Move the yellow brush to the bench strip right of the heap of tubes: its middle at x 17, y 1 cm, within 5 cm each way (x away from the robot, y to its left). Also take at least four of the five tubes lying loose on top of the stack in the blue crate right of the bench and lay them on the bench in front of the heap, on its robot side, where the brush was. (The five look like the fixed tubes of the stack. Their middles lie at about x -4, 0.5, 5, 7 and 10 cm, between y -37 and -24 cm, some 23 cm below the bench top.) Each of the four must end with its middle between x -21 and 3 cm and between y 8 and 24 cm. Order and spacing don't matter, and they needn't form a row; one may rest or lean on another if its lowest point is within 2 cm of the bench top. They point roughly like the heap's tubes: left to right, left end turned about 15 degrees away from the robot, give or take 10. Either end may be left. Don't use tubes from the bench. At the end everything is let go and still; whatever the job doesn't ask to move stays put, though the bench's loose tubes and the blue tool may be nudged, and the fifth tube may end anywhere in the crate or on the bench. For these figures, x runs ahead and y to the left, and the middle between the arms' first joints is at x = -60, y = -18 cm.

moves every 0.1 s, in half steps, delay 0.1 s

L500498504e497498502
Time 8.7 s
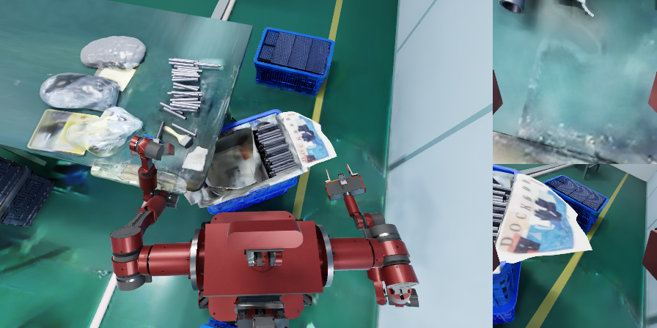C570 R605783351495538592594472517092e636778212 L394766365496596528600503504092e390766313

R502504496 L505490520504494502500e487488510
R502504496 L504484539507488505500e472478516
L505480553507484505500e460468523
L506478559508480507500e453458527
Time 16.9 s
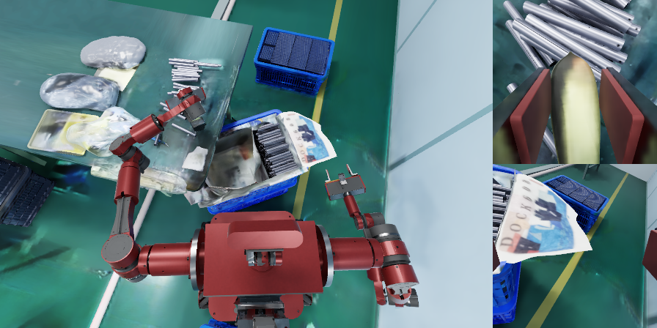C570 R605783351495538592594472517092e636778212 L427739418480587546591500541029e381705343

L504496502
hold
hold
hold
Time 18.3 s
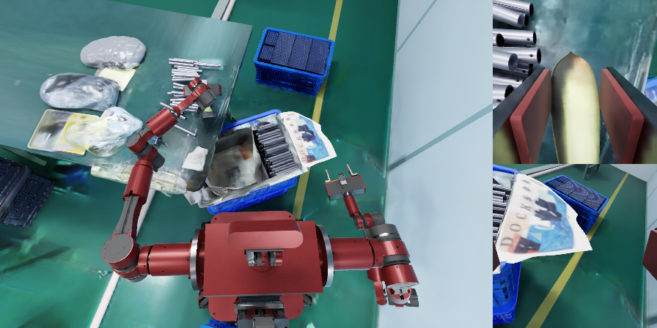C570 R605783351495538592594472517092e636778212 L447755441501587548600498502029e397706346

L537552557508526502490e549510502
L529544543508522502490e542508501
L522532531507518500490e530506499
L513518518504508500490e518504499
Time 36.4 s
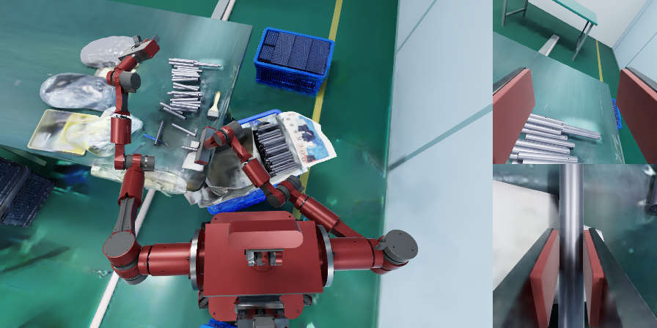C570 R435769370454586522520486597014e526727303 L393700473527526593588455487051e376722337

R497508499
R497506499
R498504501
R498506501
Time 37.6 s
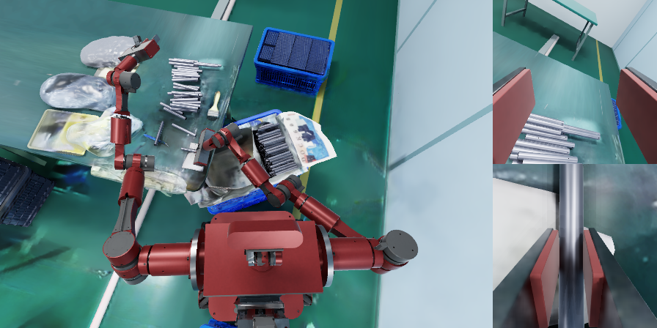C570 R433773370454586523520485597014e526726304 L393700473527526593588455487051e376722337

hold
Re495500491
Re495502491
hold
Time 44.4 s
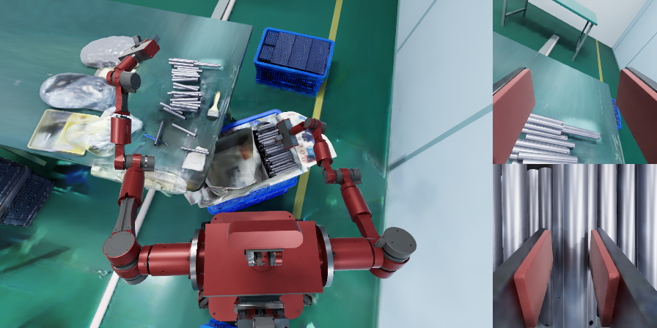C570 R537833413453588510468473591023e589753331 L393700473527526593588455487051e376722337

R499504503
hold
hold
hold
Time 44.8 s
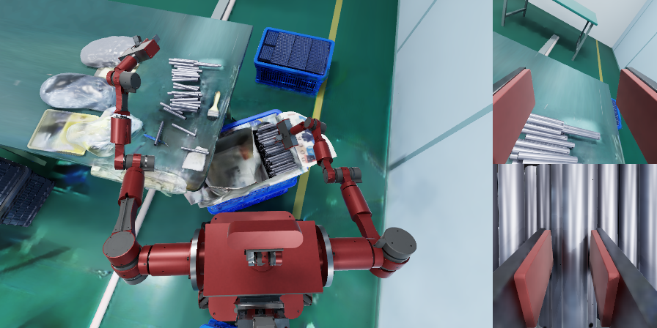C570 R537834414453588510468473591023e589752332 L393700473527526593588455487051e376722337

hold
R500500500500500500477
R500500500500500500477
R499500498500500500486
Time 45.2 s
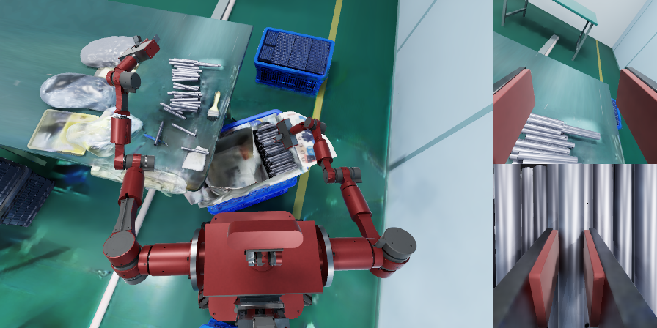C570 R537833414452587510468472591015e589752332 L393700473527526593588455487051e376722337

R500500500500500500486
R500502500500500500486
R501488497
R503476494
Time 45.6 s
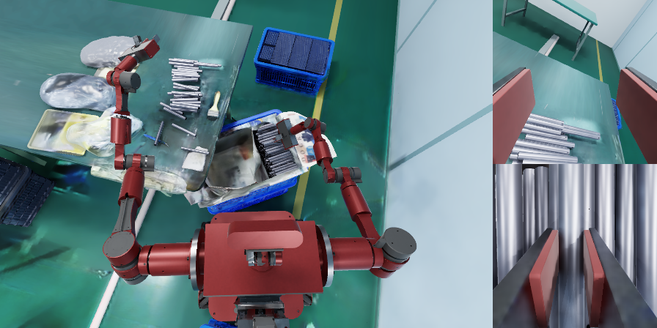C570 R537833414452587510468472591015e589752331 L393700473527526593588455487051e376722337

R504476491
R502478492
R502476492
R503482494
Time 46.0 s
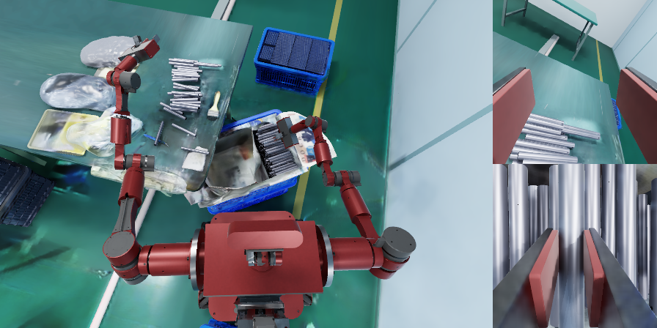C570 R536826413452587511468471590015e589756329 L393700473527526593588455487051e376722337

R501494497
hold
hold
hold
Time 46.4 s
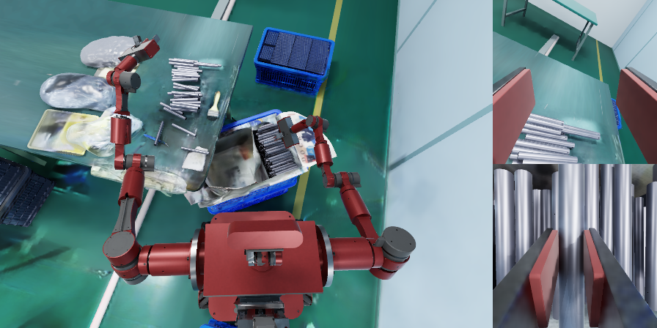C570 R536825412452587511468471590015e589756328 L393700473527526593588455487051e376722337

R487490501e492496502
R449456499498502501490e471486505
R401412497496504505490e444472507
R365376490497504506490e420460509
R345352476498506504490e404452502
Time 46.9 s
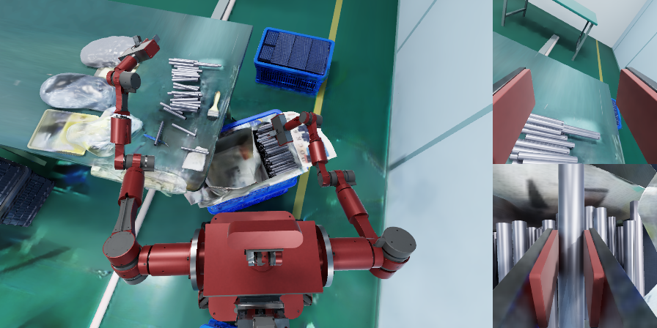C570 R523813411451587509471474592015e581753328 L393700473527526593588455487051e376722337

R338334459495508503490e394442496
R346330445495510503490e393438490
R357334432497512502490e397440478
R376352426497512502490e408444472
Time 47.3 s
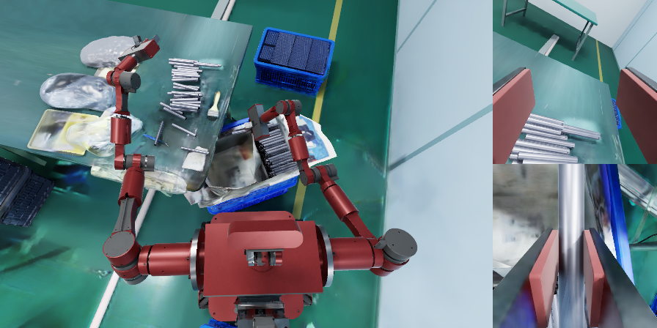C570 R486774399450586511482478596015e558740327 L393700473527526593588455487051e376722337

R404376430497512502490e424452472
R431408440498510501490e444464475
R461446465e468480484
R485480486e487492494
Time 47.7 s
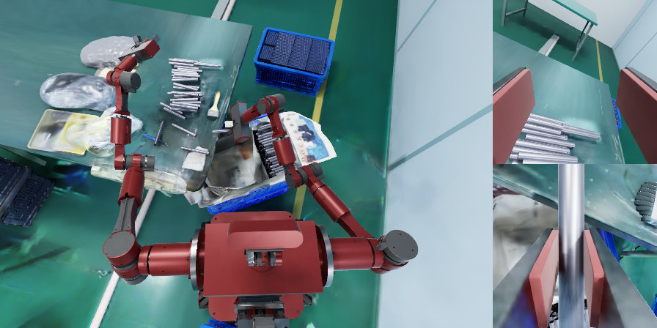C570 R471753387450586513489479597015e545732322 L393700473527526593588455487051e376722337

R499496498
hold
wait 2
R488506495498504501490e493498495
R459520482495512499490e476496482
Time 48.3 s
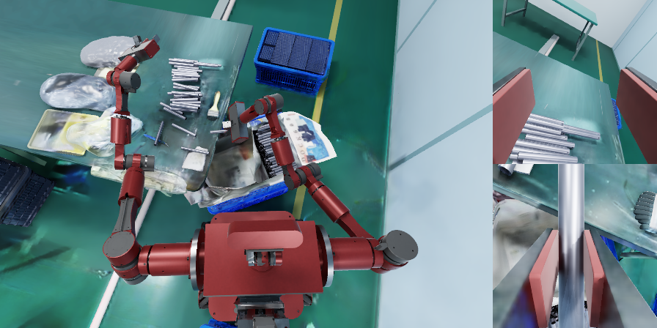C570 R470753387450586513490479597015e542730320 L393700473527526593588455487051e376722337

R426536464493520495490e457490465
R402544446492526493490e443486450
R391548431494528494490e437484439
R391546422497524495490e439484434
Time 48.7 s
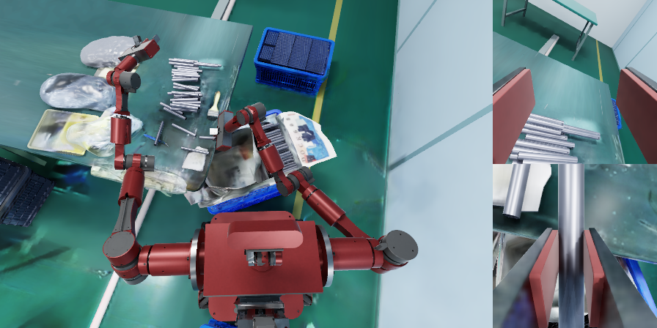C570 R454760379455588517507485599015e534729313 L393700473527526593588455487051e376722337

R401536421500520496490e445482437
R422528429501516497490e460488447
R453516455502508499490e477494467
R480506481e492498486
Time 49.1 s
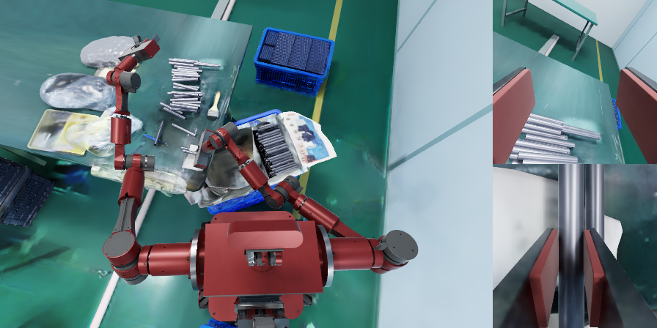C570 R435768363460589522521485597015e524726302 L393700473527526593588455487051e376722337

R496500498
hold
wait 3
R497504499
R497508499
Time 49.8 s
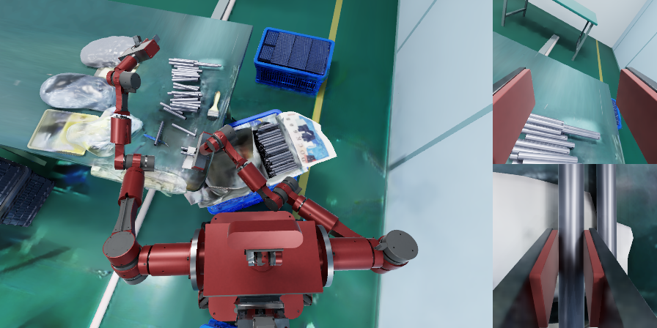C570 R434769362460589523521485597015e523725300 L393700473527526593588455487051e376722337

R497510499
R496508500
R496506500
R497506499
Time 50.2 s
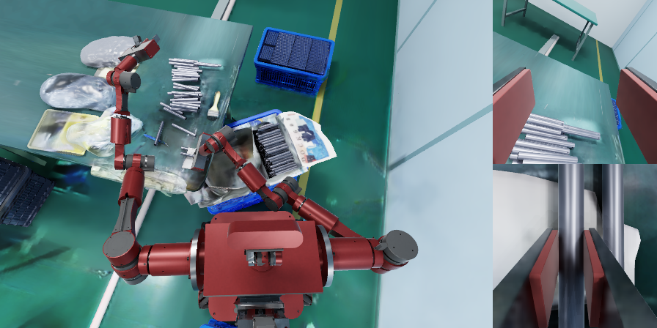C570 R433771362461589522521485597015e523725300 L393700473527526593588455487051e376722337

R497504499
R497504499
R497506499
R498506501
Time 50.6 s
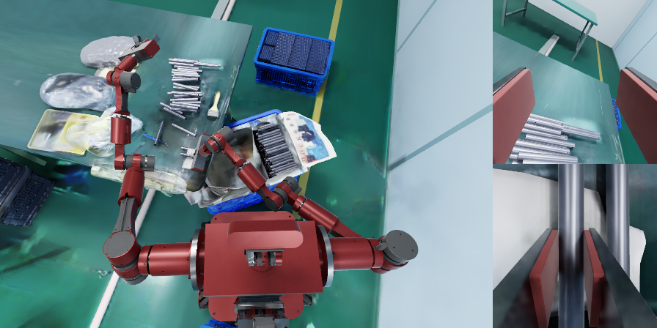C570 R433772362461589522521485597015e523725300 L393700473527526593588455487051e376722337

R498506501
R497506499
R497506499
R498506501
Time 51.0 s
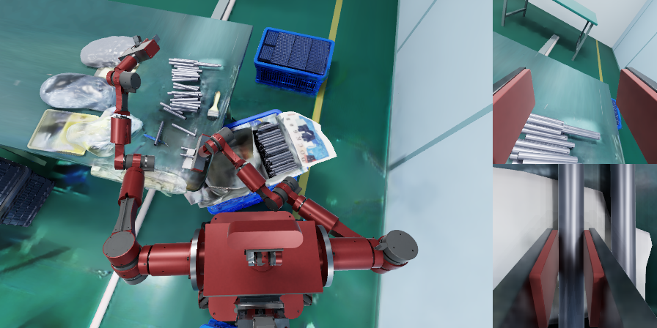C570 R432773362461589522521485597015e523725300 L393700473527526593588455487051e376722337

R497506499
R499504498
hold
hold
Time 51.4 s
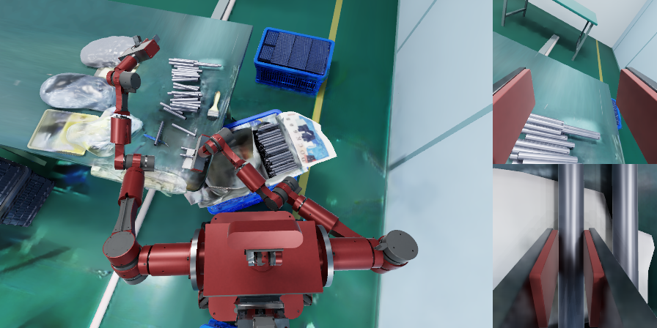C570 R432774362460589523521485597015e523725300 L393700473527526593588455487051e376722337

hold
hold
R501500502500500500514
R500500500500500500509
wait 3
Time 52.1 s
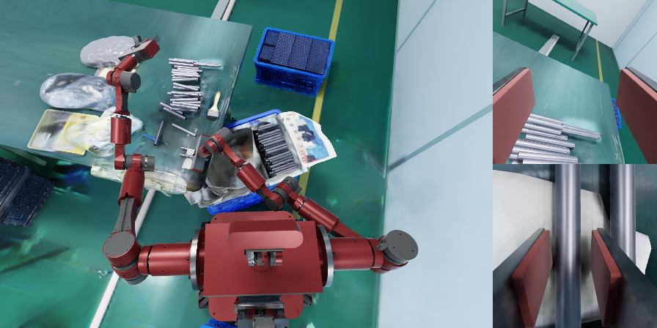C570 R432773362460589523521484597024e523725300 L393700473527526593588455487051e376722337

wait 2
R504488500
R508478498
R510476497
R512476497
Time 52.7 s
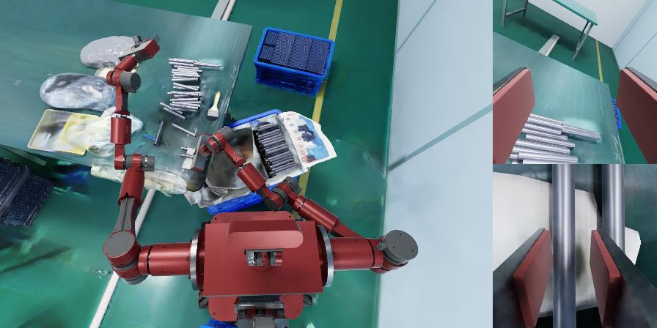C570 R433770362460589523521485596024e523726300 L393700473527526593588455487051e376722337

R505486497
hold
hold
hold
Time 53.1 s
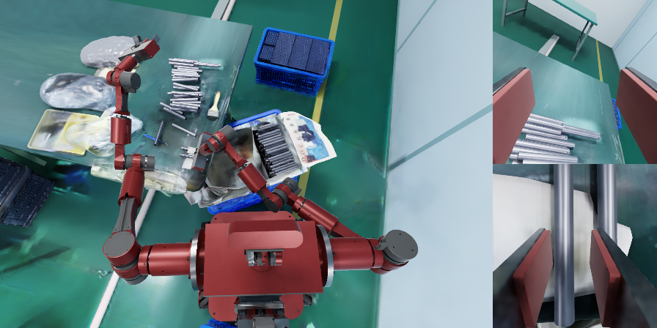C570 R434768362460589523521485596024e524726300 L393700473527526593588455487051e376722337

hold
R512498514502498499500e506504506
R543488542505490497500e519510526
R574476573509482495500e537514548
R597470587512478493500e549516562
R601470583513478490500e554516561
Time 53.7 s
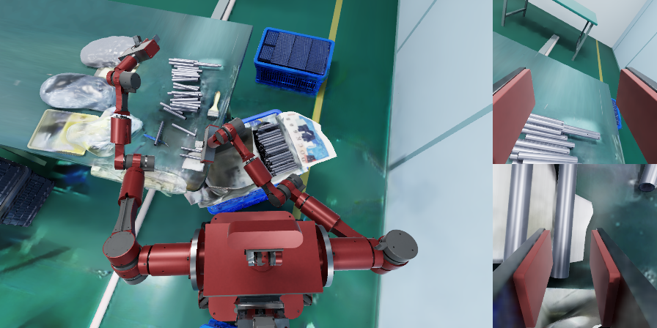C570 R445765372461589523510479597024e528728306 L393700473527526593588455487051e376722337

R589472566511480491500e549510553
R557482539507486496500e531508530
R523494517e514504513
R504500502
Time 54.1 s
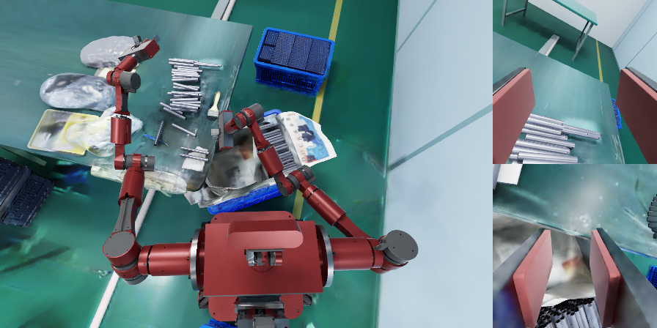C570 R461760384462589525497472596024e537730315 L393700473527526593588455487051e376722337

hold
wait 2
R506510510502498499500e505502504
R523536533503494498500e521510516
R547572561504488495500e540520530
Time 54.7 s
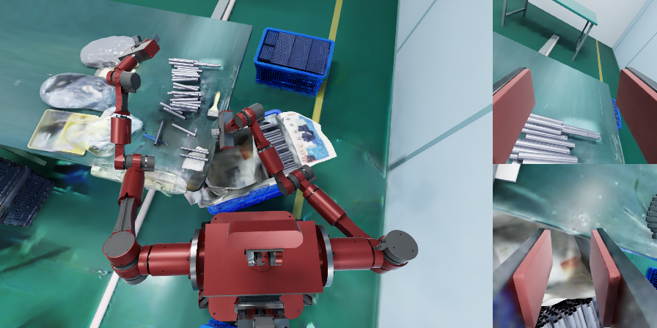C570 R462761386462589525495471596024e538731317 L393700473527526593588455487051e376722337

R574606584503486494500e560526539
R602632596505484493500e575534542
R628650597507484492500e586542541
R648658592505488493500e594542538
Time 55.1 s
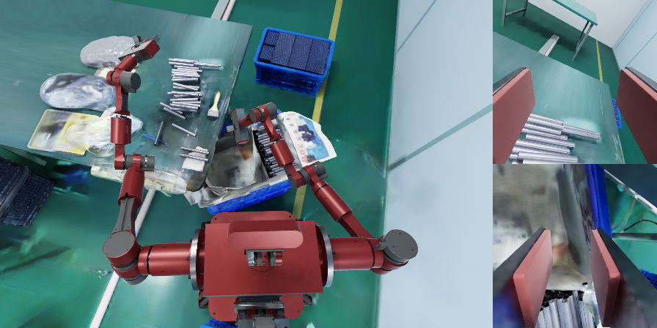C570 R479785404464590524481467593024e551737324 L393700473527526593588455487051e376722337

R666654584504492491500e598538534
R666644564504494491500e590534524
R655624549505496493500e581532516
R622592531503498494500e561524509
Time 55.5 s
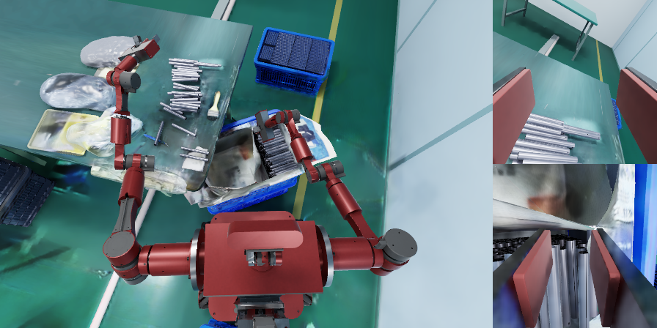C570 R512817420468591525471465589024e570744331 L393700473527526593589455487051e376722337

R578554515501500495500e537512504
R530520504e514506501
R505504501
hold
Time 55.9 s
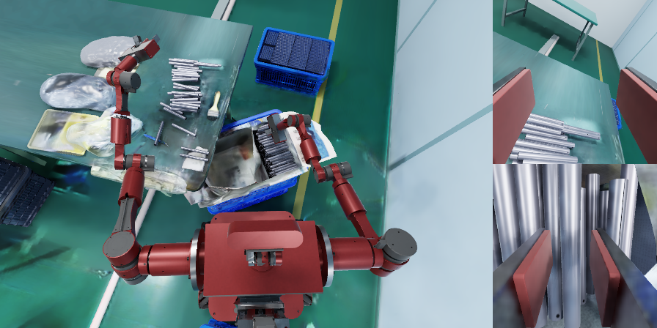C570 R526827423470592526470465589024e578747332 L393700473527526593589455487051e376722337

hold
hold
hold
R498502501500500500491
R499504503500500500491
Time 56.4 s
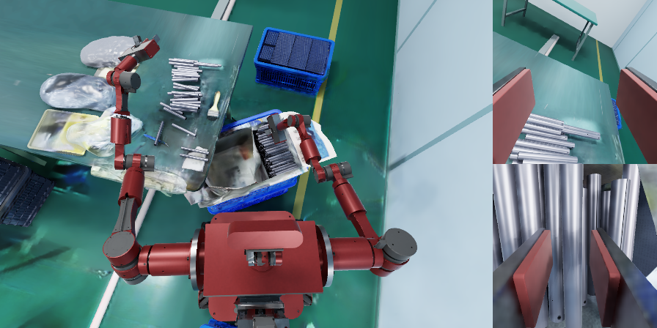C570 R527828423470592525470466589018e578747332 L393700473527526593589455487051e376722337

R501506502
R499506503
R497506502
R498506504503498501500
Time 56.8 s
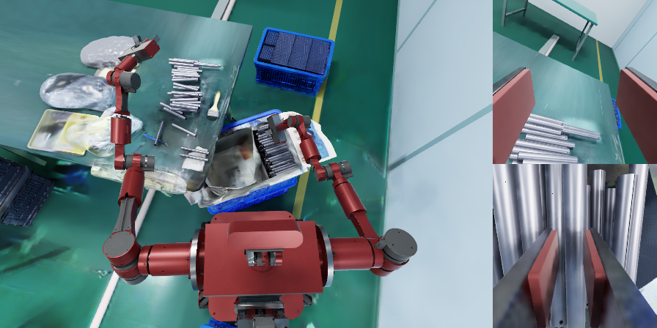C570 R527829423470592525470466589015e577746333 L393700473527526593589455487051e376722337

R499506503
R498506501
R498506501
R498504501
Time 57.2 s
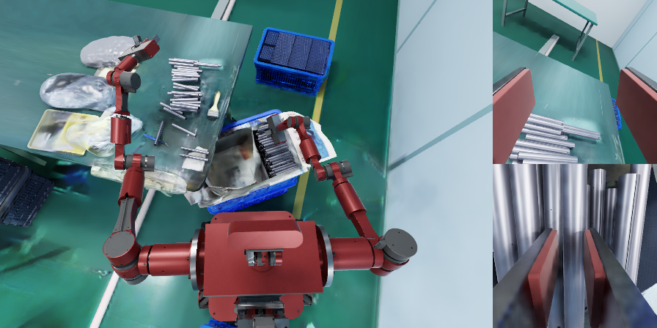C570 R526831424470592526469465588015e577746333 L393700473527526593589455487051e376722337

hold
hold
hold
R498502501
R498504504
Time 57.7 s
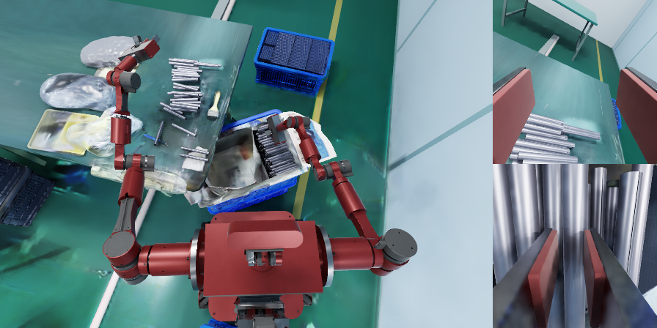C570 R526831424470592526469465588015e577745333 L393700473527526593589455487051e376722337

R496504505
R498502504
Re501506497
Re501510495
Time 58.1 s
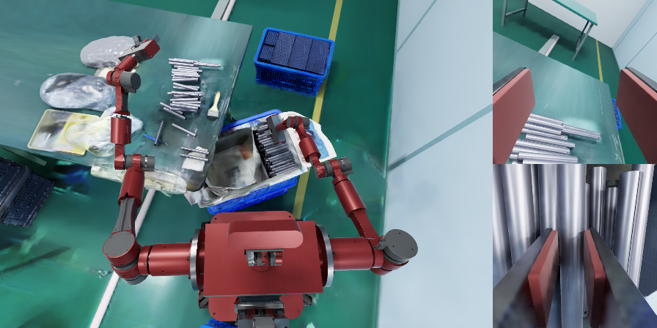C570 R526832424470592526469465588015e576742335 L393700473527526593589455487051e376722337

hold
hold
hold
hold
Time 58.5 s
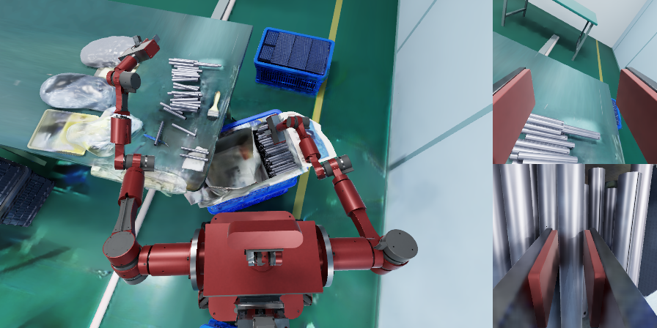C570 R526832424470592526469465588015e577743335 L393700473527526593589455487051e376722337

hold
hold
R500498500501500502495e504510495
R500500500501500502495e504510495
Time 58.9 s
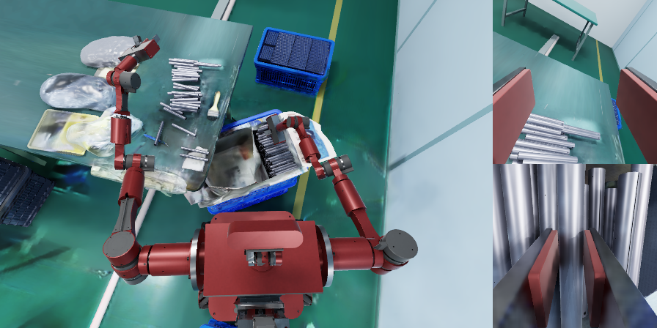C570 R525831425470591527469464588015e577743335 L393700473527526593589455487051e376722337

R498498501500500500495
R502500499500500500495
R500500500500500500495
R501498502500500500506
